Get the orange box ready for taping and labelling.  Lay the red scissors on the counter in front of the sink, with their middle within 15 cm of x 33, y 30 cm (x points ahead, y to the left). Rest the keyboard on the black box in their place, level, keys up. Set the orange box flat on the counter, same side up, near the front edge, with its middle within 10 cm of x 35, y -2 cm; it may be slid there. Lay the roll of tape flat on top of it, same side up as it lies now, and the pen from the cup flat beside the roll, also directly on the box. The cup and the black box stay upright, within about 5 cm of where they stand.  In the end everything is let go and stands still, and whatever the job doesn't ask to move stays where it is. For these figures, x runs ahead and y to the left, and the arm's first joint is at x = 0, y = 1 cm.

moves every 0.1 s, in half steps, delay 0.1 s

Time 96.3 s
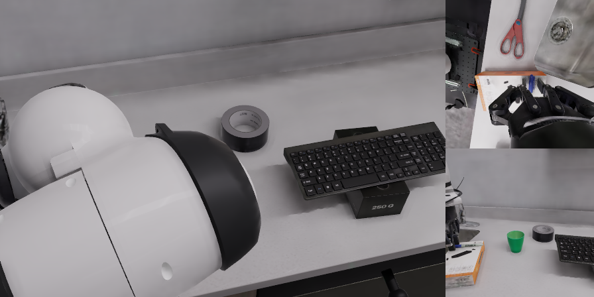C547 R440713393500600500446500584032e478581301

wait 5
R501472498
R501442498
R517430515498490499518
R535428533497478501518
R552446548497468501516
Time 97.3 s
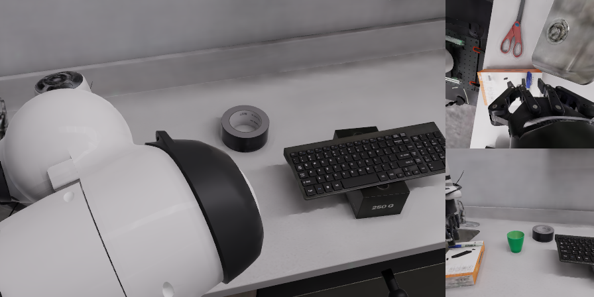C547 R440706395500600501444499583038e478581298

R562466555497464501507
R564482559496462500500
R559492561495460502500
R556498563493458501500
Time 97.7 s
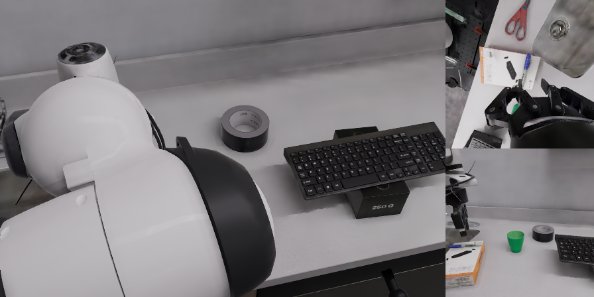C547 R450699403500600503431498573050e480581298

R556504568493456501500
R555506570491456500500
R556510572491456500500
R556510572493456501500
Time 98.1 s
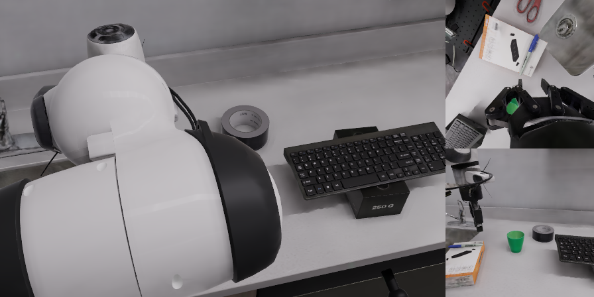C547 R459697413500600503418499557050e481581304

R556512572493456501500
R556514572493456501500
R556516572493456501500
R556518572493456501500
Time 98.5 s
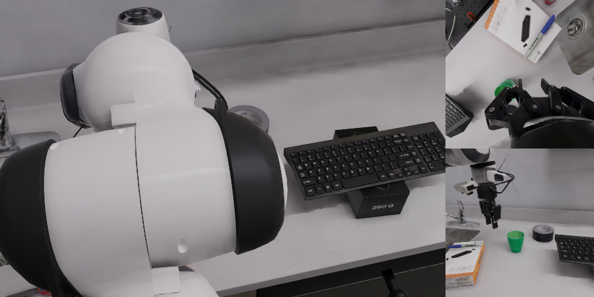C547 R468696423500600503407499538050e483582312

R557520573494454499500
R557522573494454499500
R557522573494454499500
R557524573491454500500
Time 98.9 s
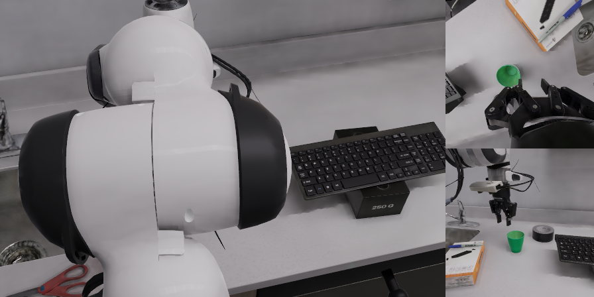C547 R477696433500600503401499517050e485584321

R556526575491454500500
R558528576494454499500
R558530576494454499500
R558532576494454499500
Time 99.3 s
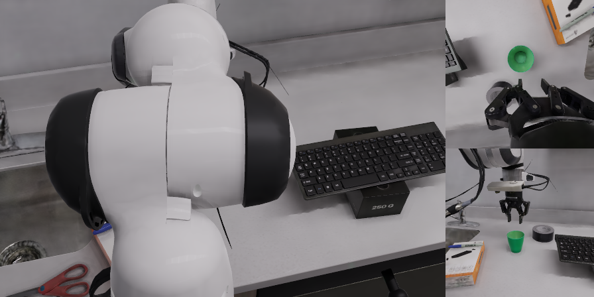C547 R486697443500600503400500495050e487587330

R556534575494452499500
R539532555493466501500
R535532551493468501500
R530532546494470499500
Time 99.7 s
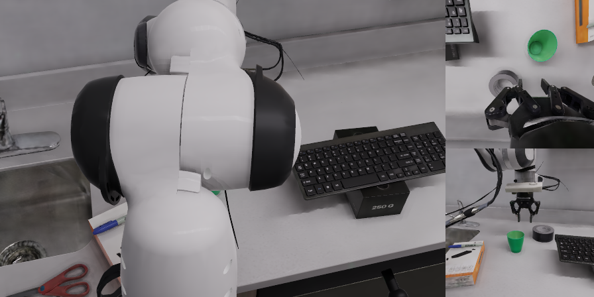C547 R495698452500600502403500475050e489591338

R530530546496470500500
R522530536496478500500
R521532530496480500500
R516532526494482499500
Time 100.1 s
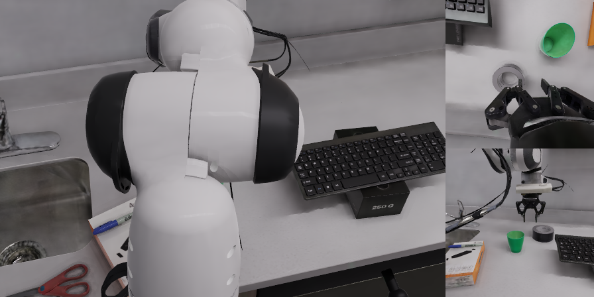C547 R499700458500600502407501463050e491594343

R515530523494484499500
R512530521494486499500
R513530520496486500500
R512530517496486500500
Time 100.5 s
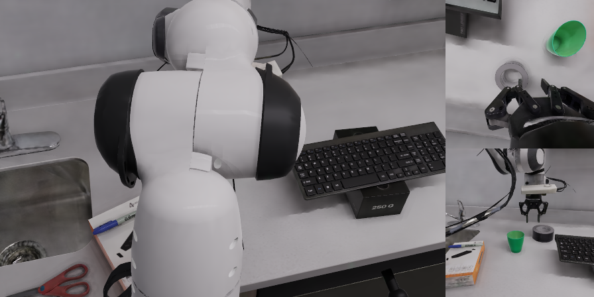C547 R501701461500600502410501457050e492596346

R512530517495486502500
R510530516495488502500
R505528512496490500500
R501528507496494500500
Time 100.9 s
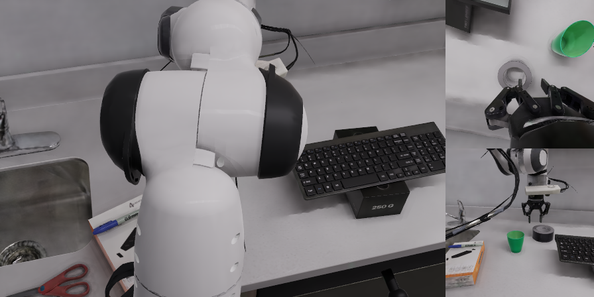C547 R504702463500600502412501453050e493598348

R496526504496496500500
R495524502496496500500
R495524502496496500500
R495524502496496500500
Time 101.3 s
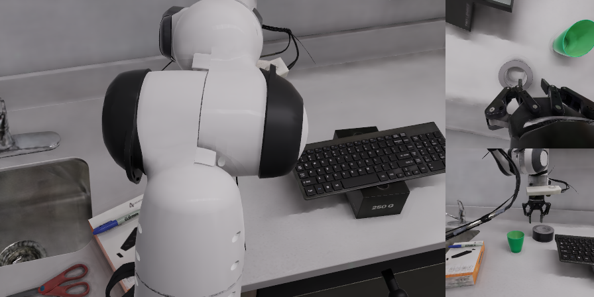C547 R504702464500600502412501452050e493598349

R495522502
R496516503
R496506503
hold
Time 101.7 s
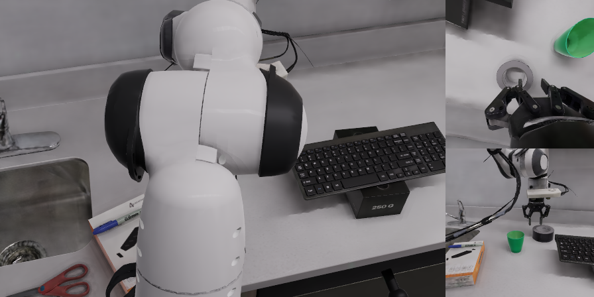C547 R504705464500600500413500451050e493599350

R500496500
R501496498
R502498496
R502498496
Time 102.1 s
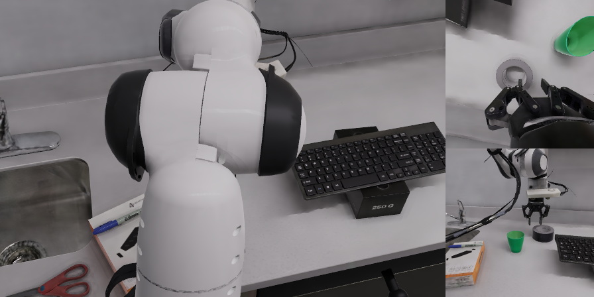C547 R503705464500600500413500451050e493600351

R502498496
R502498496
R500498496
R500498496
R499498497
R499518497
R499536497
R499552497
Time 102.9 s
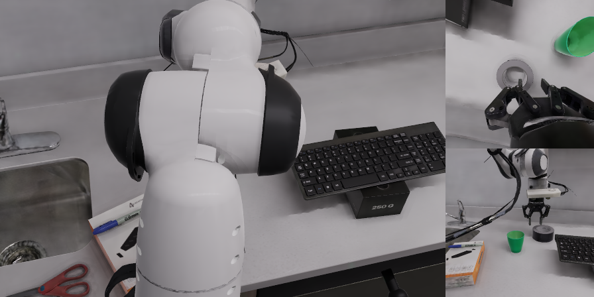C547 R504705464500600500413500451050e493600351

R498562499
R499562506
R500556509
R502546510
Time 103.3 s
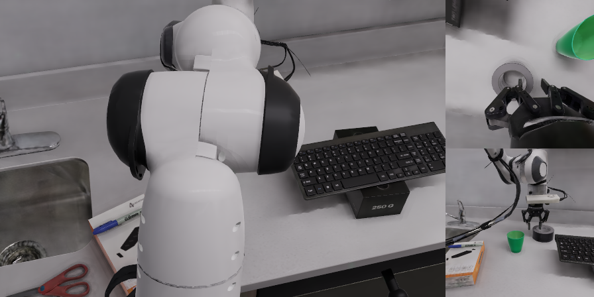C547 R503712462500600498413499451050e493601353

R502540510
R502530510
R500526509
R500520509504500500460
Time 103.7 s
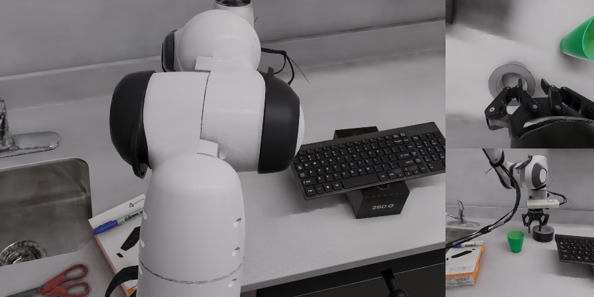C547 R503716463500600498413499451050e493603354

R500516509504500500460
R500512509504500500460
R502512510504500500462
R500512509504500500471
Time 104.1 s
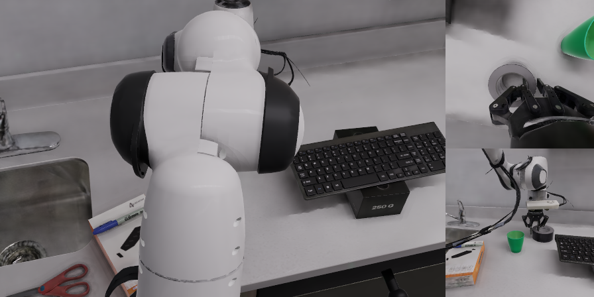C547 R503717463500600498413499451027e493603355

R501512507504500500476
R500512504504500500476
R501512503502500501477
R501512498
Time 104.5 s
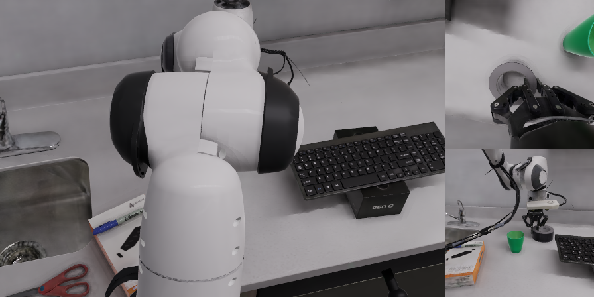C547 R503717464500600499413500450023e493603355

R501512498
R501512498
R501512498
R501476498
R501442498
R501442498
R501442498
R499448497
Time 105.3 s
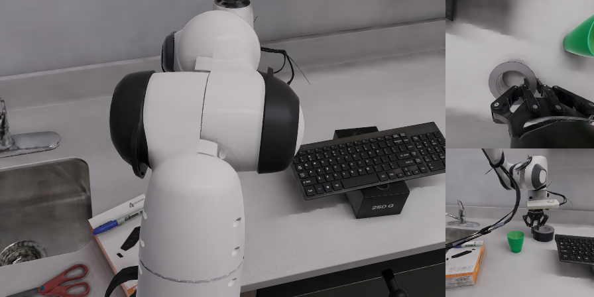C547 R504716464500600500413500450022e493603354

R498452495
R498462495
R497476496
R496490498
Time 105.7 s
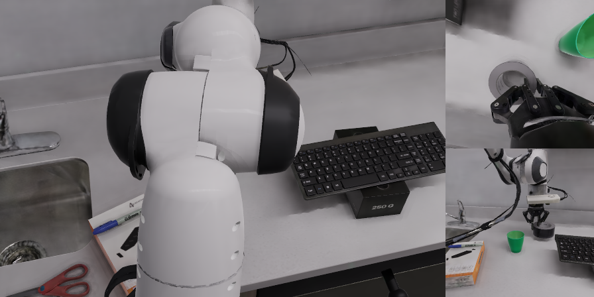C547 R504710464500600500413500450022e493601353

hold
R497508501
R499508502
R499508502
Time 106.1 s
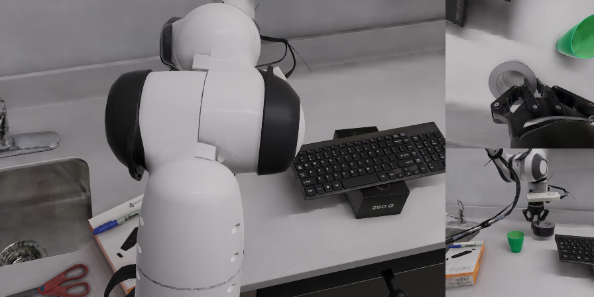C547 R503709463500600499413500450022e493601352

R499508502
R499508502
R501506503
R501504503
R500502504
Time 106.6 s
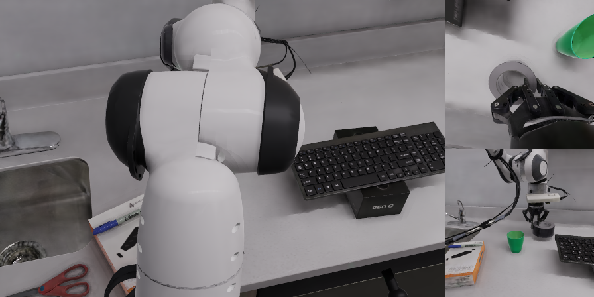C547 R503710463500600499413499451022e493601352

R500500504
R497498505
R497498505
R480474481
R462450454
R453432437
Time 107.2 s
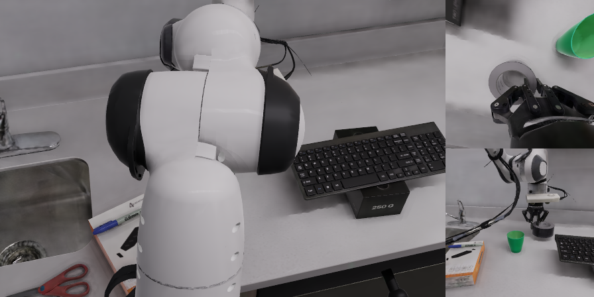C547 R502709463499600499413499450022e493600351

R450424417
R450424403
R452430398499504497490
R452438394499506497490
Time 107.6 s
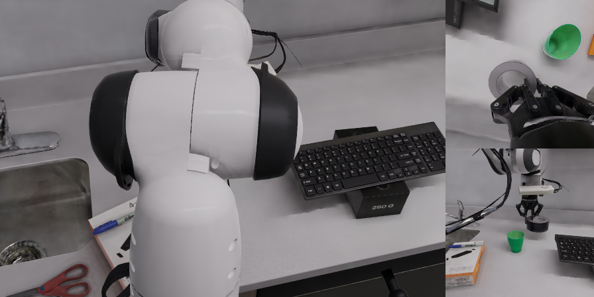C547 R496700457498600501414499448022e491594344

R454444390499506497490
R455452388497506496490
R456458386497506496490
R455466384499506497490
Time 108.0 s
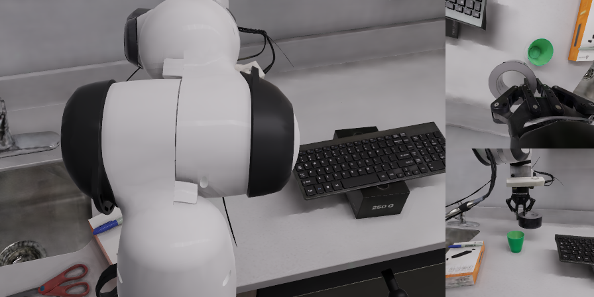C547 R489693447499600501414500448022e488588332

R456472382
R456480382
R458484383
R457490385
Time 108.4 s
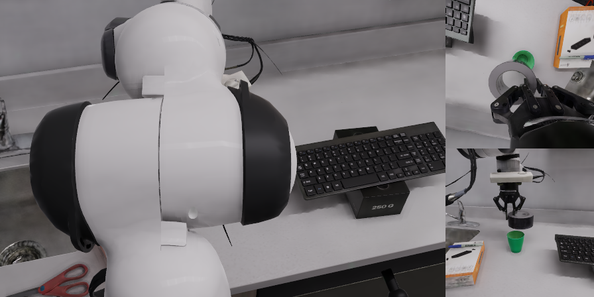C547 R482690434499600500414499449022e485584321

R458496387502506496490
R458500392504506497490
R457502394505506498490
R457504398505506498490
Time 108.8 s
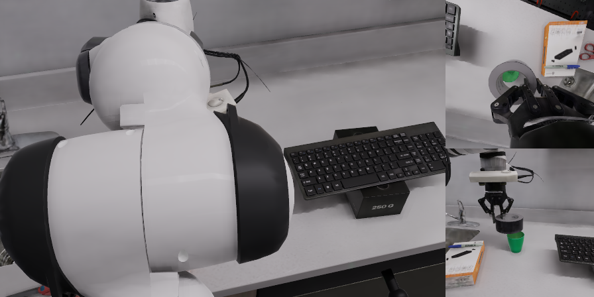C547 R475690420500600498414499449022e483582309

R459506399507506499490
R458508401507504499490
R460508402507504499490
R459510403507506499490
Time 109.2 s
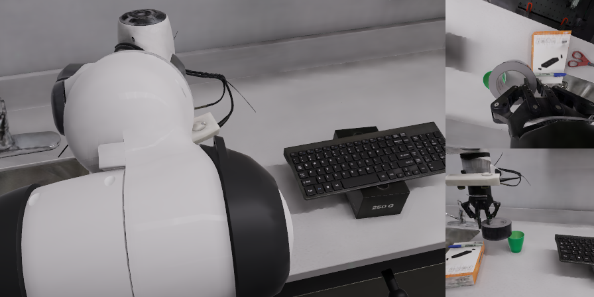C547 R468692407500600497414498448022e482581298

R458512405507506499490
R459514408507506499490
R459516408508506497490
R461518411510506498490
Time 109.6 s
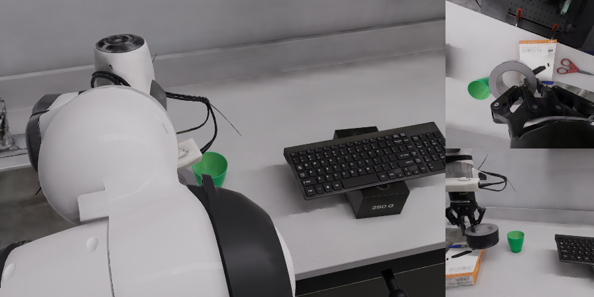C547 R461695394500600496414498448022e482582289

R461520416509506500490
R475512438509506500490
R482512446509506500490
R485514454509506500490
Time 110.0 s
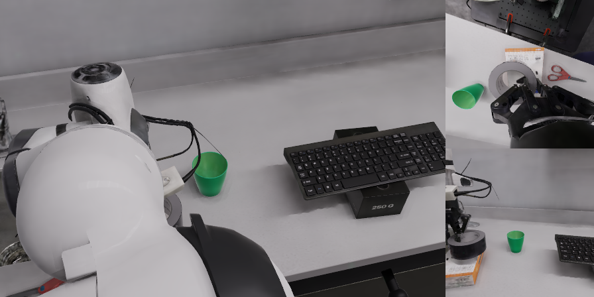C547 R455699384500600497414498449022e483583281

R486512462507506499490
R486514466507504499490
R487514471506504501490
R489514477506504501490
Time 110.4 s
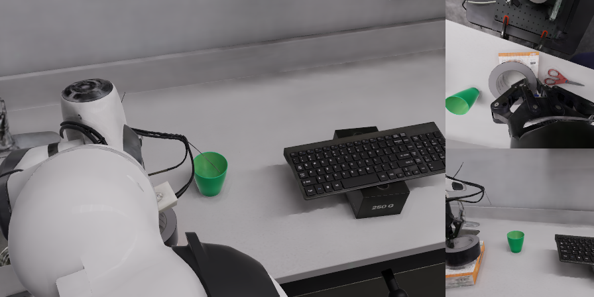C547 R453702379500600497414499449022e483584277

R492508480506506501490
R494508486506506501490
R495508488506506501490
R496512491507504499490
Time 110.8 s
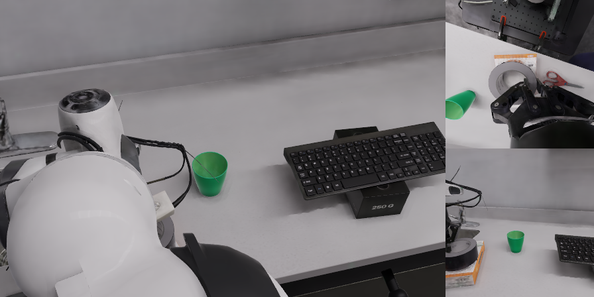C547 R452705376500600497414498449022e483584277

R497510492507504499490
R496508494506504501490
R496510494506504501490
R499508493504504500490
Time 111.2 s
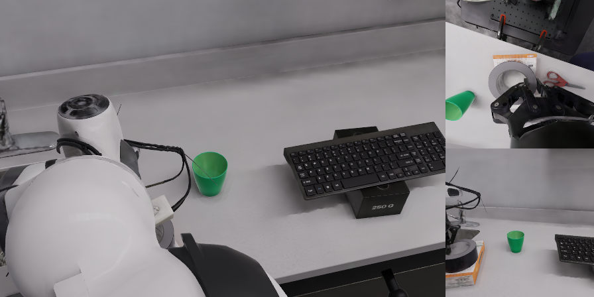C547 R451706376500600498414499449022e483584277

R499508493504504500490
R500506491
R500506491
R500506491
R500506491
R500506491
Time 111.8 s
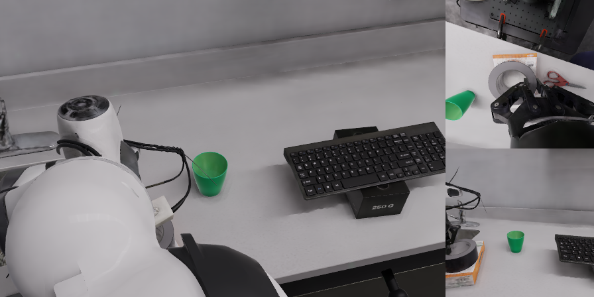C547 R451706376500600499414499449022e483584277

R500506491
R500506491
R500506491
R500508491
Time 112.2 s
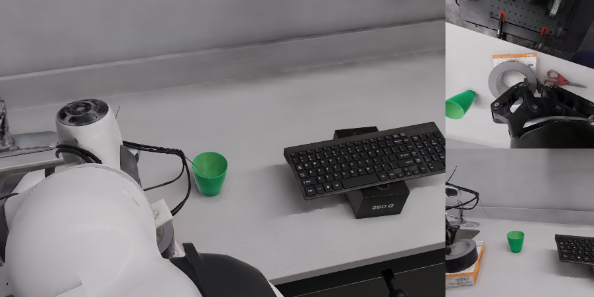C547 R451706376500600501413501450022e484585275

R500508491
R502508492
R502508492
R502506492496500500522
R502506492496500500523
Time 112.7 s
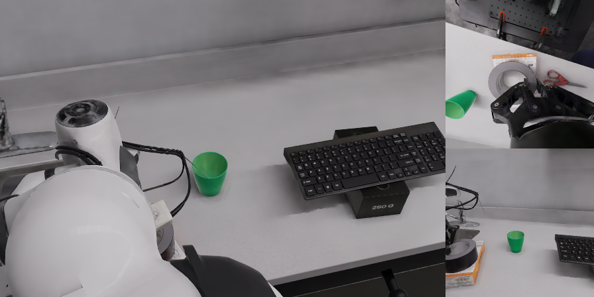C547 R451706376500600502413501451022e484585275

R502506492496500500523
R498502499497500501515
R498494508499500502507
R496492512
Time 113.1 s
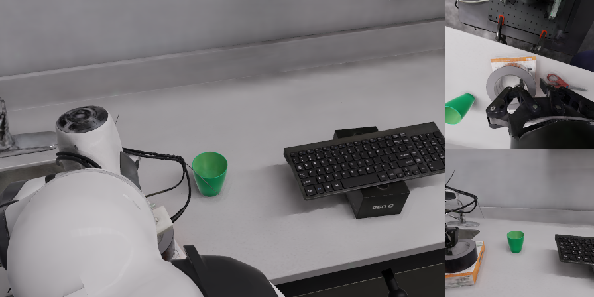C547 R452708374500600500413500451045e484585275

R496492512
R496492509
R496494507
R498496504
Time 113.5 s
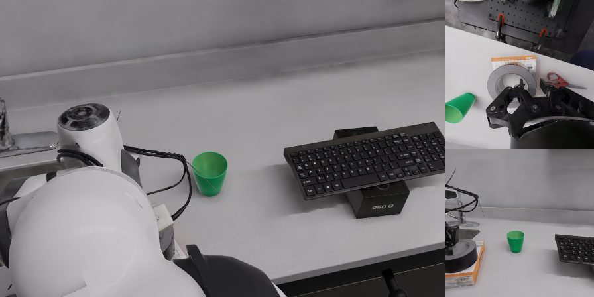C547 R451707375500600500413500451044e484585275

hold
hold
R501470498
R504440497
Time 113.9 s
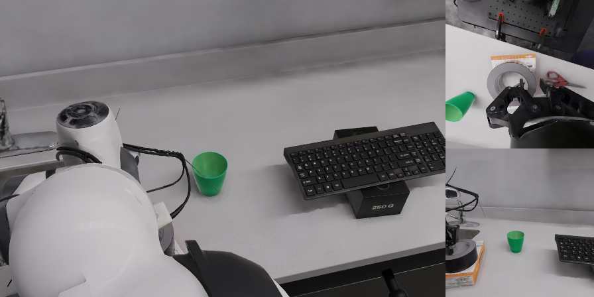C547 R451707376500600500413500451044e484585275

R504412497500500500538
R506394496503500499538
R510388494504498497535
R511388492504498496527
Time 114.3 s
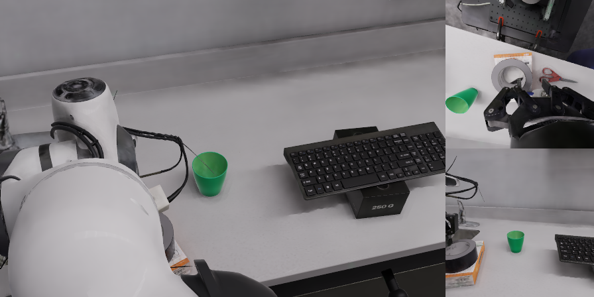C547 R449696376498600498413497452059e485586272

R513420491504498496519
R515454492503498495510
R518482491
R519496494501498494500
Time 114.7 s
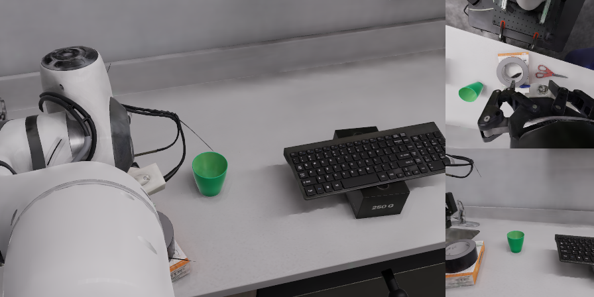C547 R449685376497600499413497451082e487588266

R517498493
R516498495
R513496496
R511496496
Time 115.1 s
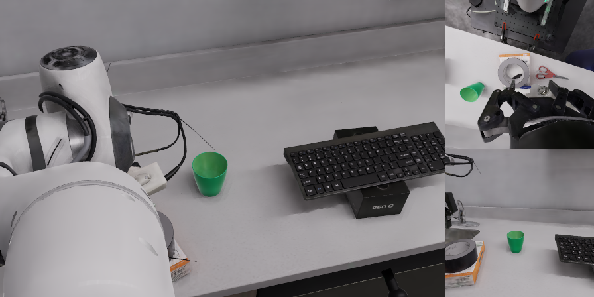C547 R450685376499600499413499451082e487588266

R506496496
R504498497
hold
R503504499
